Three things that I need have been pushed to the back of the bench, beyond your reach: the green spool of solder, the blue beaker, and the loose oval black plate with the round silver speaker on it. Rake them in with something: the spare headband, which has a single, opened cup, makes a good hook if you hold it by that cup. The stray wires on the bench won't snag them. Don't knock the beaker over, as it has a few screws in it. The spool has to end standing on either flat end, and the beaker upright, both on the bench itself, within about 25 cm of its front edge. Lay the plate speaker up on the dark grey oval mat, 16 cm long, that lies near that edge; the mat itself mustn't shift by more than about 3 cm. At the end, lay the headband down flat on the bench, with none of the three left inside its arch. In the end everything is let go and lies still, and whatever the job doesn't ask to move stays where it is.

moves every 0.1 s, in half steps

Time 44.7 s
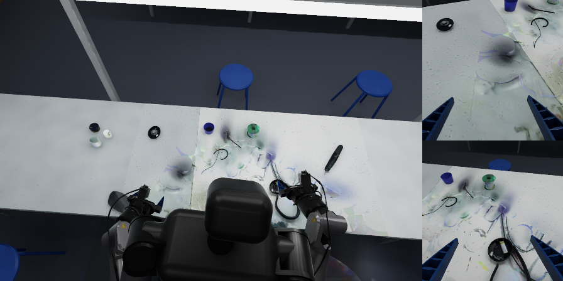C560 R593768353483560579598502520101e587753241 L435798344528557577594500466101e437742231

R498518503494504499493
R494536506489506498493
R483562513481508501482e510504519
R479584516474514501485e514506531
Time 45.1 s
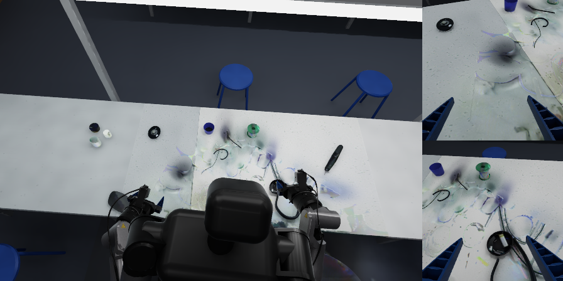C560 R592778354490568573599503512085e587754245 L435798344528557577594500466101e437742231

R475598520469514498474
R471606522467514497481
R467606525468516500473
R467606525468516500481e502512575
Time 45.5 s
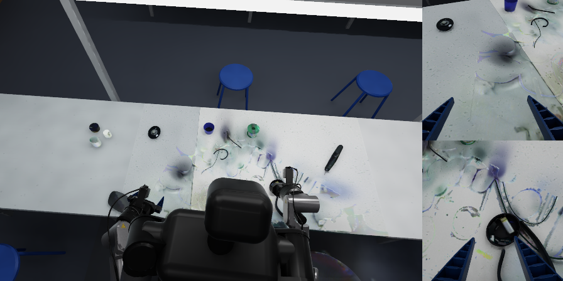C560 R588801358500584555600502498050e585758258 L435798344528557577594500466101e437742231

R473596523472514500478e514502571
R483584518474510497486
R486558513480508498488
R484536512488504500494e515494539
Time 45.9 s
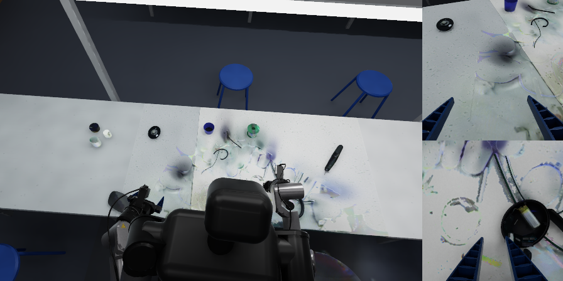C560 R584816360504592540599500489029e586759269 L435798344528557577594500466101e437742231

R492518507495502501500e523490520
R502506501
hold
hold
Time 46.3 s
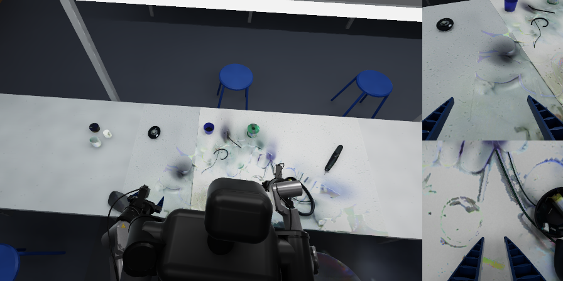C560 R584817361504592539599500489028e588758271 L435798344528557577594500466101e437742231

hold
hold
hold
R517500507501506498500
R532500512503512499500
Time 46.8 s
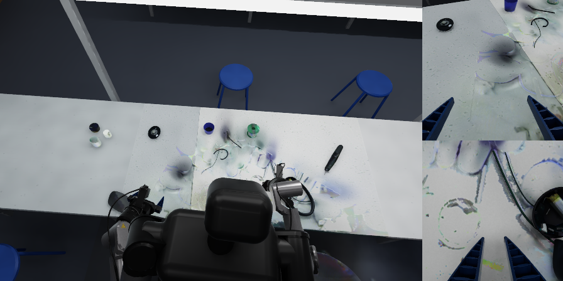C560 R586817362505592539599500486028e589758272 L435798344528557577594500466101e437742231

R557498521503520499500
R574498524503526499500e536482521
R568500526504524498500e540480519
R558506520502518497500
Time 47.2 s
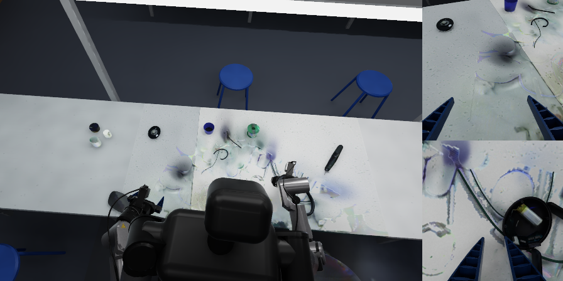C560 R599818366512591539595500470028e593756275 L435798344528557577594500466101e437742231

R530524515503510499500
R516538512
R502538504e509494508
R497528501e515492506
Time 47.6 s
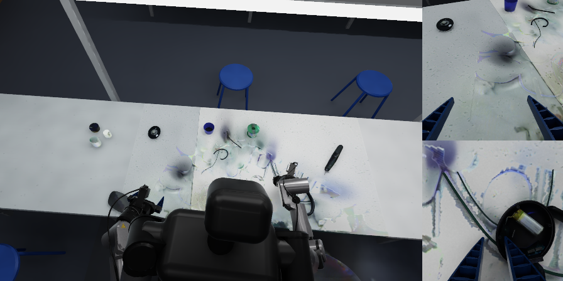C560 R602824368513591540594501467028e594755276 L435798344528557577594500466101e437742231

R503512499498500499473
R500504500498500499473
R499498502500500500487
R500500500500500500495
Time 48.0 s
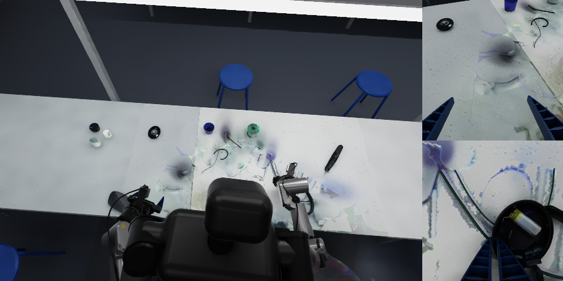C560 R602825368514591540594500467006e595754277 L435798344528557577594500466101e437742231

R500500500500500500495
R500500500500500500495
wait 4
R498486499500496500495
R498470499500492500495
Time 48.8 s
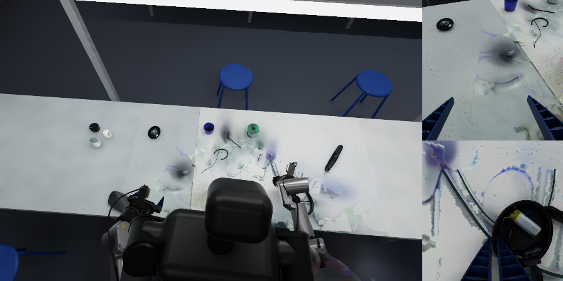C560 R601823368513591540595500469006e596754276 L435798344528557577594500466101e437742231

R500476496501476498495
R498488492501462498495
R499498486498448499495
R496496486500438500496
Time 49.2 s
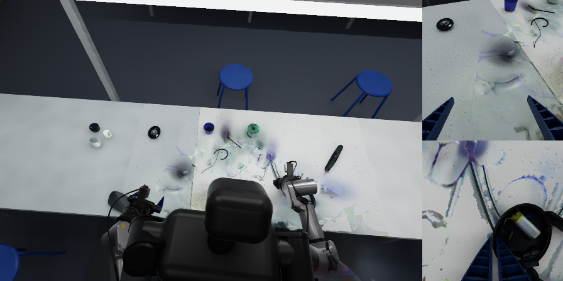C560 R600821367501591542600501496006e602750274 L435798344528557577594500466101e437742231

R500498484501436498496
R499500481499434497496
R499500481498434499496
R499498486499434497496
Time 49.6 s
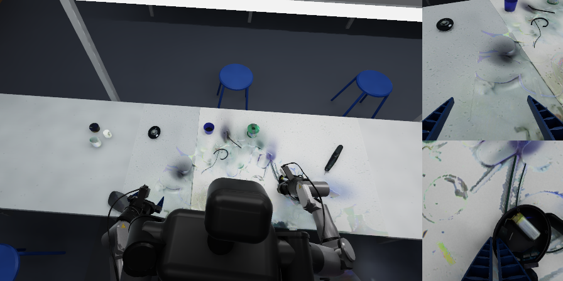C560 R598820363480591537589501545005e612742274 L435798344528557577594500466101e437742231

R500500488501434498496
R496500486500434500496
R498502487498436499496
R495502488498434499496
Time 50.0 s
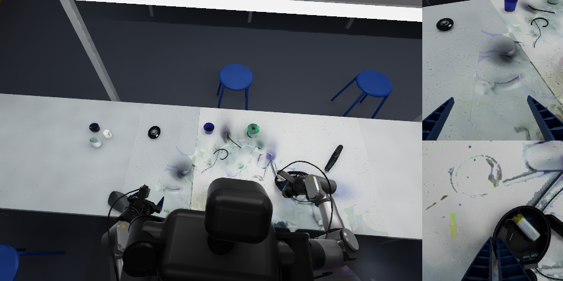C560 R597821359464591521550500587005e614737283 L435798344528557577594500466101e437742231

R494502490500434500496
R492502491500434500496
R489502491500436500496
R488502493499438502496
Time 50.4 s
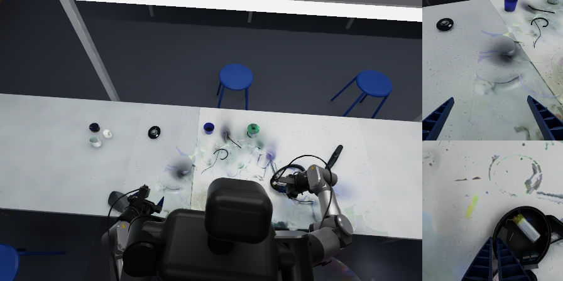C560 R596822356459591501502500600005e612735294 L435798344528557577594500466101e437742231

R490504494499452502496
R490506497500466500496e488482541
R495516497500482500496e493486528
R504524498499494497496
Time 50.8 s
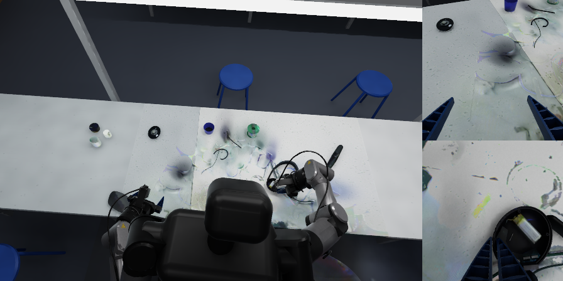C560 R595824356458591493481499598006e609732302 L435798344528557577594500466101e437742231

R504516498
R498508499
R496504500
R496504500
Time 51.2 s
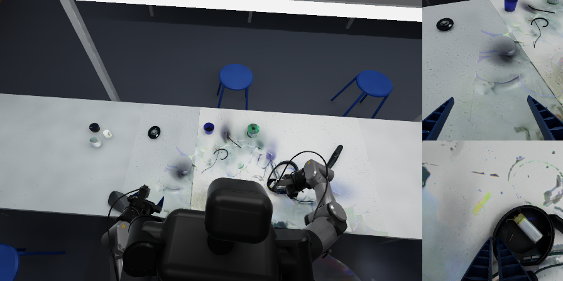C560 R595825356459591493481500598006e608733303 L435798344528557577594500466101e437742231

R496504500
R497504498
R496504500
R497504498
R497502498
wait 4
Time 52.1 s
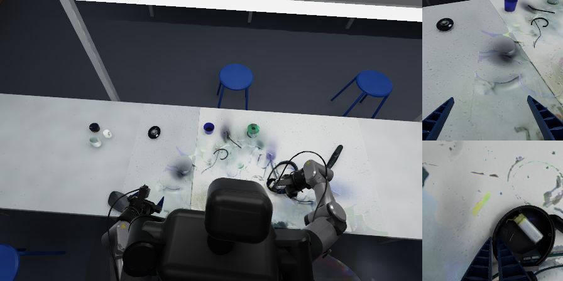C560 R595825356459591493481499598006e608733303 L435798344528557577594500466101e437742231

R499502497499500502521
R501502498499500502521
R502498504500500500515
R501500510
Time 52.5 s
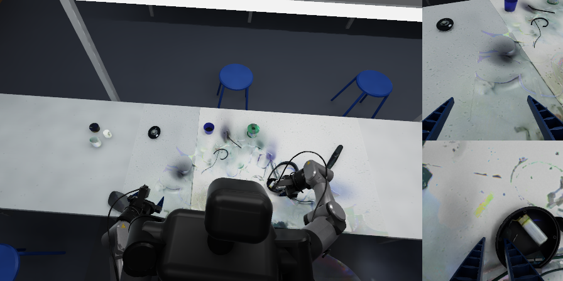C560 R594825355458590491481501598024e608733303 L435798344528557577594500466101e437742231

R501500505
R501498505
R501498505
R502478504
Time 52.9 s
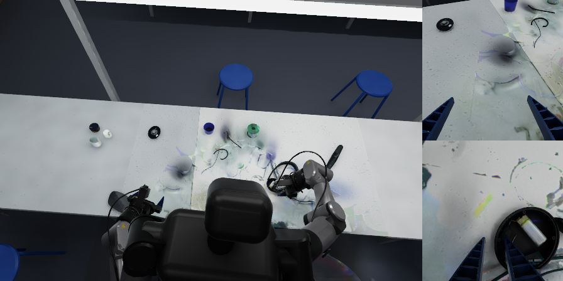C560 R594825355458591491481501598025e608733303 L435798344528557577594500466101e437742231

R502456504
R509450505503514502500
R510456506507526504500
R514478504511542509500e548482433
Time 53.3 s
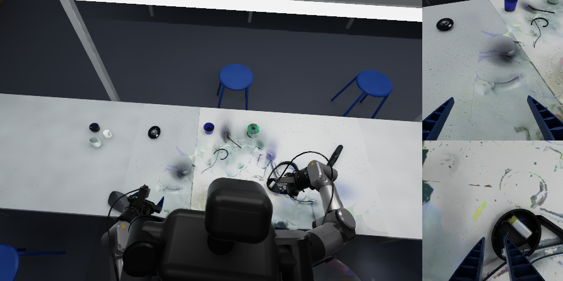C560 R593817357455589501496496600026e614731295 L435798344528557577594500466101e437742231

R516492505514556512500e543488418
R522504494510562510500
R515500497511564513500
R514500496513564514500
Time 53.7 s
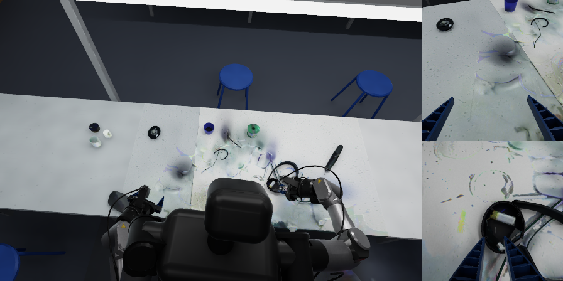C560 R596816359454583532542489590026e620730277 L435798344528557577594500466101e437742231

R515500497514564512500
R514502496514564512500
R513500498513564514500e486514420
R509502496514562515500e476522426
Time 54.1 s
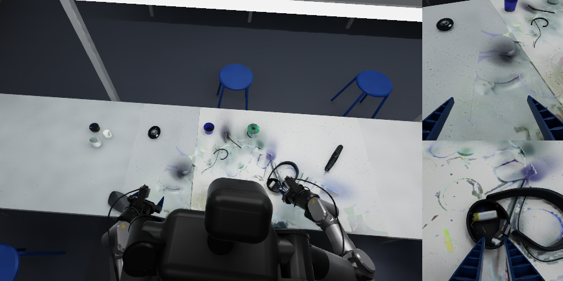C560 R598817359466576556577488563026e620732262 L435798344528557577594500466101e437742231

R509500501514564515500
R507500500514564515500
R508496507517568514500
R511498504514566515500e338602441
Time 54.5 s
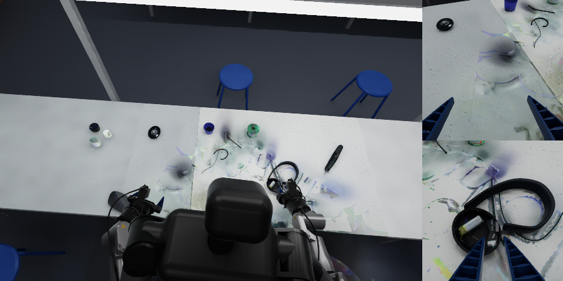C560 R600818360493565575599493515026e601747247 L435798344528557577594500466101e437742231

R512498503513560517500
R511496504510542510500
R505498503506528506500
R508496502503514502500
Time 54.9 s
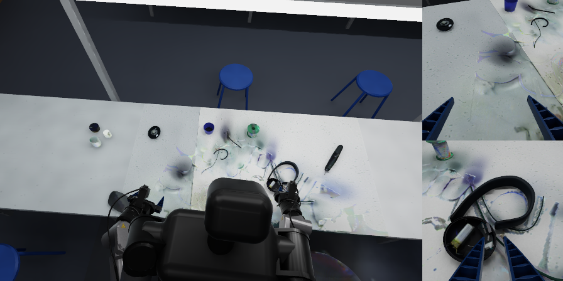C560 R601818360510561579599499488026e578757244 L435798344528557577594500466101e437742231

R503496502e502500501
R508494502e513496501
R506496501
R503498502
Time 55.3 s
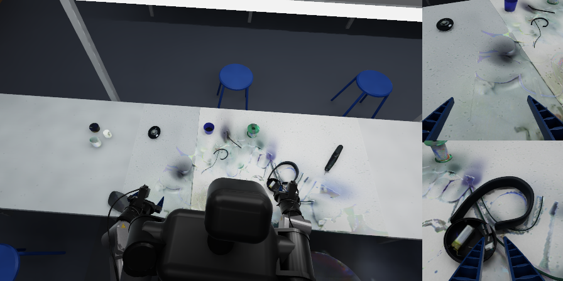C560 R601817361511560579599500486026e578757244 L435798344528557577594500466101e437742231

R503498502
R503498502
R503498502
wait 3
R502520508500504500500
R503538515500506500500
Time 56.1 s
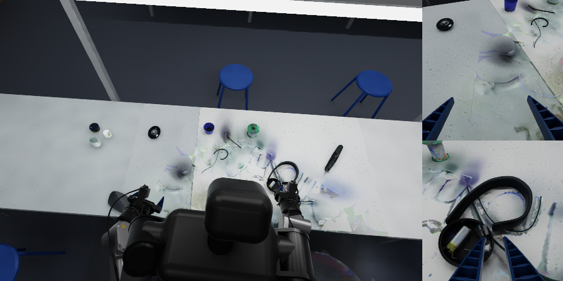C560 R602820362513560579599499485026e577758245 L435798344528557577594500466101e437742231

R496540511
R496532507
R496518502499502502475
R495506501499502502475
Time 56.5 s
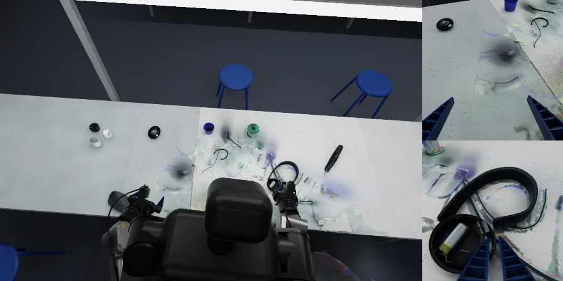C560 R602825363514561578599499483009e576759248 L435798344528557577594500466101e437742231

R497500501502500501488
R497500501502500501495
R498502499500500500495
R498500499500500500495
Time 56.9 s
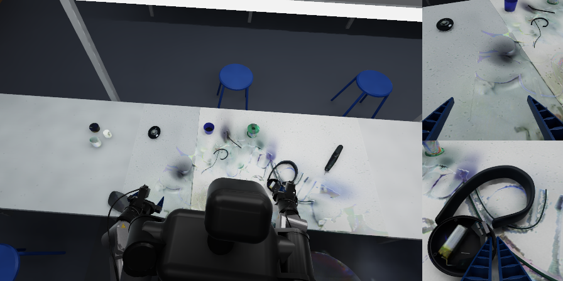C560 R602825363514560579599500483006e576759248 L435798344528557577594500466101e437742231

hold
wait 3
R498480499
R500460500
R501426505
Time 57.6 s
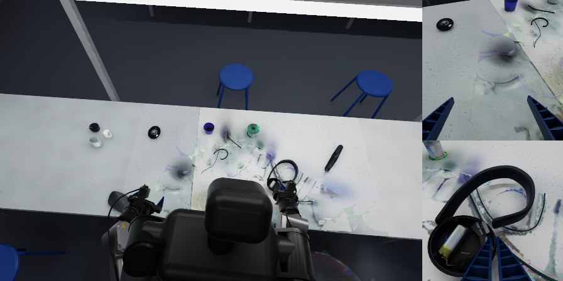C560 R601820363513561578599500483006e576759247 L435798344528557577594500466101e437742231

R501404505
R490408524500498500495
R481426540500494500495e528502528
R463450576500490500495e536510562
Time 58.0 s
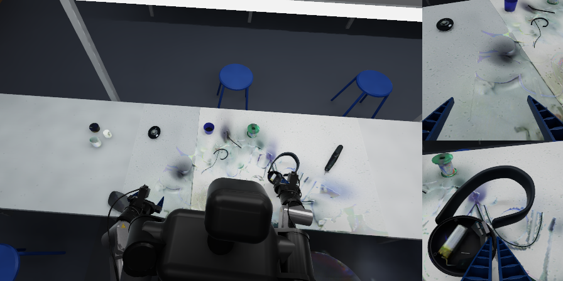C560 R598804368511562577599501486006e577759250 L435798344528557577594500466101e437742231

R451474596498486499495
R438486612497484501495
R438490614497484501495
R436490618497482501495
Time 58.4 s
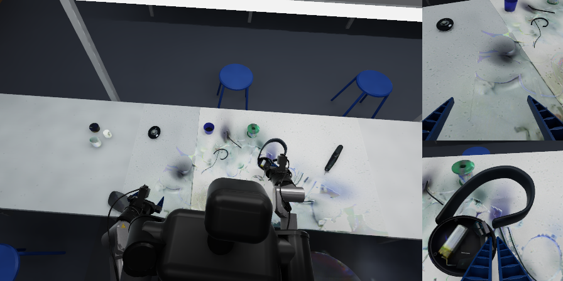C560 R587803386503565576600501495006e580761268 L435798344528557577594500466101e437742231

R439492617497482501495e520480620
R439490617497484501495e518470621
R442490616496484500495
R443488606497486501495
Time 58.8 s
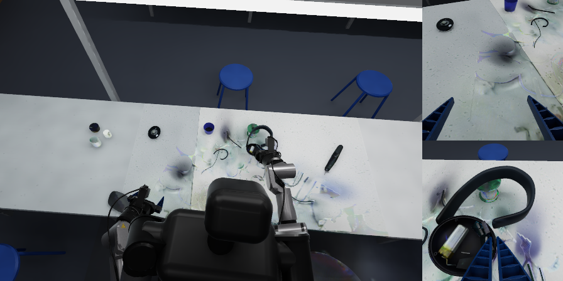C560 R573803411492568573600503508006e581755294 L435798344528557577594500466101e437742231

R451486596497488501495
R463490568497490501495
R476488549500494500495
R490494524
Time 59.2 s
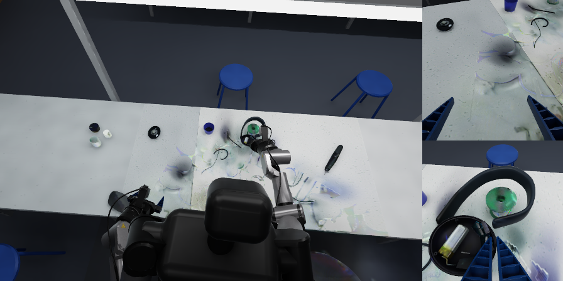C560 R567802423488569571599503514006e579748308 L435798344528557577594500466101e437742231

R495496509e507490508
Re511496502
R505498503
R504496505
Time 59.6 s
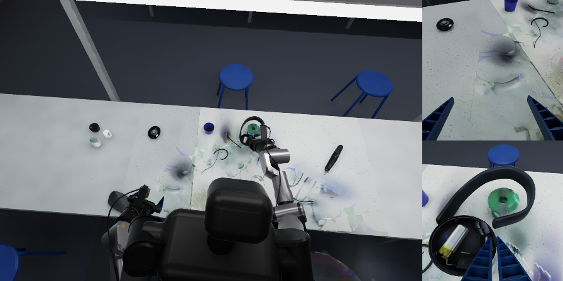C560 R566802424487569571599503514006e579747309 L435798344528557577594500466101e437742231

R503496502
R503496502
hold
hold
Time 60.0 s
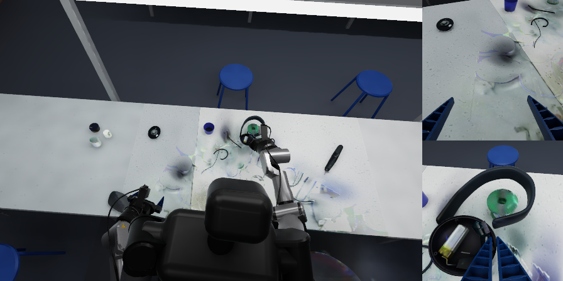C560 R566802424488569572599503514006e579747309 L435798344528557577594500466101e437742231

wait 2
R500520500
R498542499502498501495
R496568495
R496582495501498498495
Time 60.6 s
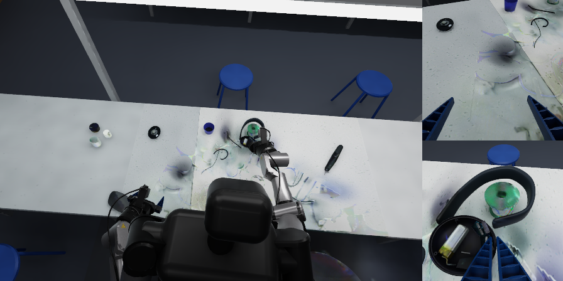C560 R567811425487567573599503515006e578747310 L435798344528557577594500466101e437742231

R496568491
R495548488
R499526478503498499495
R502518464505498499495
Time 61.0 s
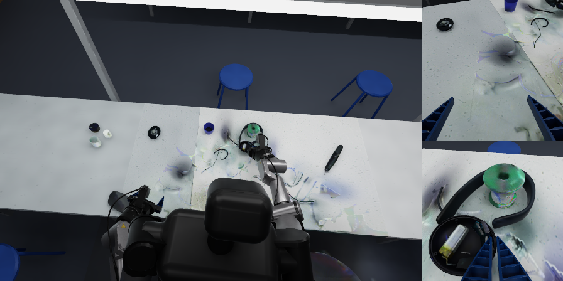C560 R567820421487566574599502516006e577749308 L435798344528557577594500466101e437742231

R508520447505498499495
R514522436505498499495e532532429
R515520426504496498495e539528421
R518522413502492497495
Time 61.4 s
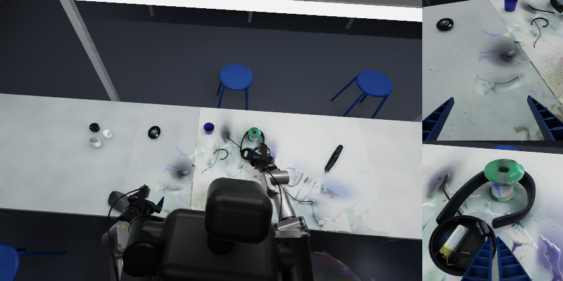C560 R569821412486563577598500518006e582754296 L435798344528557577594500466101e437742231

R517518403498492499495
R519514395498490499495
R520512394498490499495
R521512392497490498495
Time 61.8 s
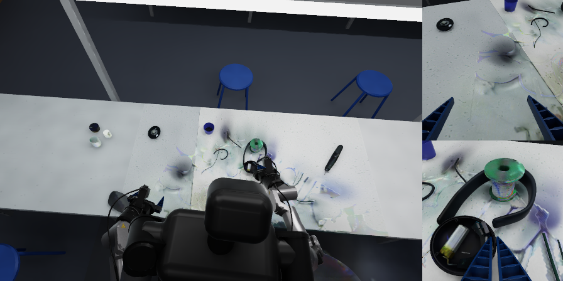C560 R572822391480562576597500525006e593755276 L435798344528557577594500466101e437742231

R518510393497490498495
R519510395498490499495
R517510394498490499495
R518510393497488498496
